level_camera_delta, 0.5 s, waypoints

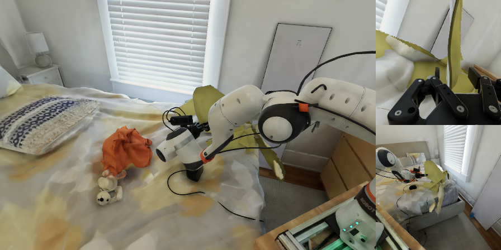R 126 560 879, 65 -5 76, 67 -44 -60, 58. Camera 712, 2 56 83, 100 -4 0

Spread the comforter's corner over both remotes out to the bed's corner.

R521507504508498493500
